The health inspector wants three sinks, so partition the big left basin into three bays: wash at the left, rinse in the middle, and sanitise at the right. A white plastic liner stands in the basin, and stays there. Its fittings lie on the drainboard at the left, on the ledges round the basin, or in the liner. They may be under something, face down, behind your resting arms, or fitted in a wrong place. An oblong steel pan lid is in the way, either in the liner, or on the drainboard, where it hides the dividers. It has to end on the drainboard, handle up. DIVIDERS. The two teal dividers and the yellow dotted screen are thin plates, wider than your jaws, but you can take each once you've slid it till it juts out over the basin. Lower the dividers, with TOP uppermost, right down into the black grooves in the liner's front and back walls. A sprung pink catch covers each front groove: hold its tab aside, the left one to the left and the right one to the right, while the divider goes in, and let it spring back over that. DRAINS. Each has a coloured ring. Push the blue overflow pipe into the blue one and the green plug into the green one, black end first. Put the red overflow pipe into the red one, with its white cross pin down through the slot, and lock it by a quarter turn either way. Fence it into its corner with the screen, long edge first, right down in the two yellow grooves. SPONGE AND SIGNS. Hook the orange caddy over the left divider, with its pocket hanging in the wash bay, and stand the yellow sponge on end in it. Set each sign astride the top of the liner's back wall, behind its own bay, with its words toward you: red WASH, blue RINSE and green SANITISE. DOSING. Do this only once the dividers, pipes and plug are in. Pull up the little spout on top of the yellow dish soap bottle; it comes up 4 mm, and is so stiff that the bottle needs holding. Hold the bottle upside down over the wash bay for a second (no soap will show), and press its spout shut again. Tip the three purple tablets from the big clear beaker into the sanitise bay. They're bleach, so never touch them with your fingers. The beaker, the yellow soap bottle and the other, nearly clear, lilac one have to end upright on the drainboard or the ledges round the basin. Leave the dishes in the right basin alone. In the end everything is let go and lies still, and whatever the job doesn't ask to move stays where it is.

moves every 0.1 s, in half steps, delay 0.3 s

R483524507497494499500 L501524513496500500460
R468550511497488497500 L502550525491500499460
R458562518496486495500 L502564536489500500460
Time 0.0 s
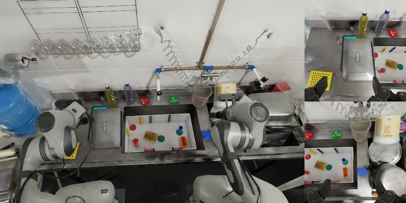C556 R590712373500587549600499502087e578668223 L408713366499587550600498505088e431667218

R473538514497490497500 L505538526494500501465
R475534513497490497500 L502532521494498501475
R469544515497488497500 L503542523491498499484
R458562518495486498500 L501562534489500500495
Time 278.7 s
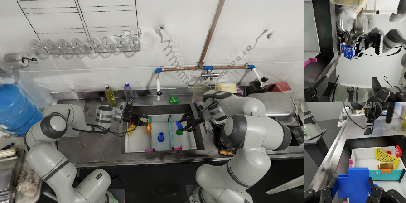C556 R542775388416552485489510599060e593650319 L498767394598503478504400504088e384683336

R460474504499498522490 L551500513501516482500e541560546
R467478503499498522490 L547500515500514485500
R478486505500498515490 L535502511500510489500
R478486505499498513490 L514498507500506496500
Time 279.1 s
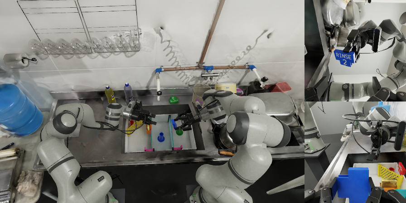C556 R532769388408534482485510598060e596653323 L512767395593488464488401504088e390698347

R476486504499500513490 L495498504
R477486503499500513490 L492496501
R486492502500500511490
R489492505501500508490
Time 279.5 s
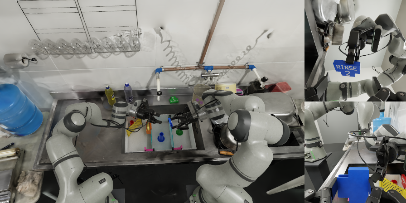C556 R527766388405524480482509598060e599656326 L516768397590484460485401505088e395705352

R489492505501500506490
R486492502499500507490
R486492502499500509490
R491496504501500506490
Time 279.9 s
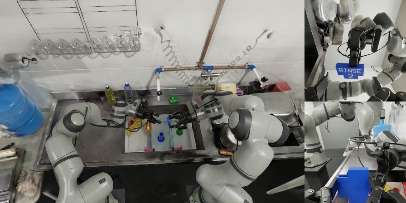C556 R525764388404518480481508598060e601658328 L516768397590484460484401505088e395705352

R497498503
hold
hold
hold
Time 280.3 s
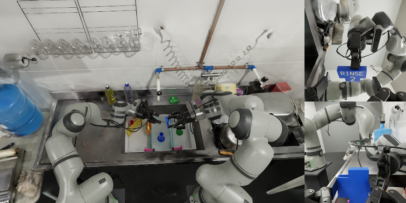C556 R523763388403514480481508598060e601659329 L516768397590484460484401505088e395704351

hold
L518496490
L531494485
L537496484499498503500
L519498494
L511498495
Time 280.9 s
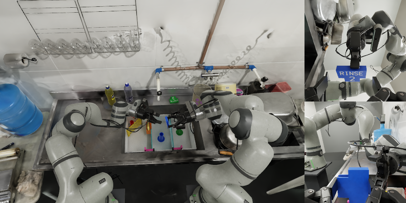C556 R523763388403514480481508598060e601659329 L518767396590483459484401505088e395704352

L511498495
L518498492
L518500497
L516500497
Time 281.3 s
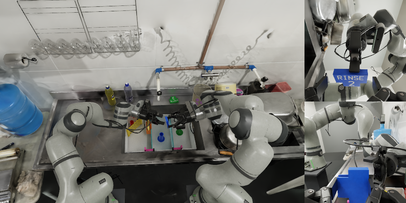C556 R523763388403514480481508598060e601659329 L522766393590484460485401505088e396703352

L514500496
L516500496
L510500498
L504500500
